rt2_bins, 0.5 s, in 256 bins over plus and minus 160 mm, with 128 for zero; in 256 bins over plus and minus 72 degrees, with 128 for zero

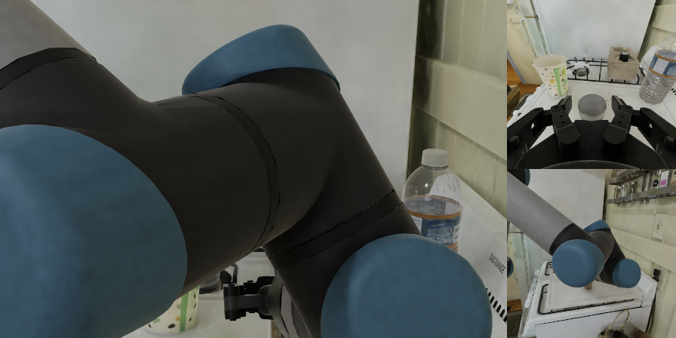R 499 -72 167, 8 91 -41, 100 -9 0, 64. Camera 347 -569 429, 22 94 -27, 97 -23 0

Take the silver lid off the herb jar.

0 128 128 128 128 128 128 75
